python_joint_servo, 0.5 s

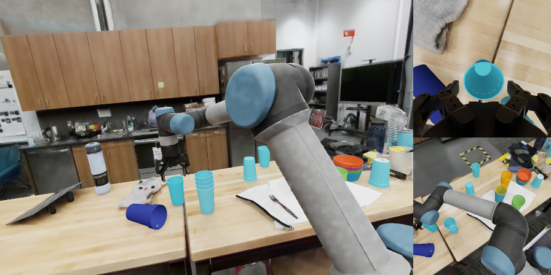R joints -157 -56 70 -104 -90 13, 609 400 129, 0 -1 -100, 17 -98 1, 85. Camera -211 438 495, 94 -23 -24, -26 -96 -10
arm.servo_j([-2.745, -0.982, 1.230, -1.820, -1.573, 0.223])
arm.gripper.move(0.085)

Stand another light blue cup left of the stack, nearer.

arm.servo_j([-2.744, -1.000, 1.175, -1.750, -1.573, 0.224])
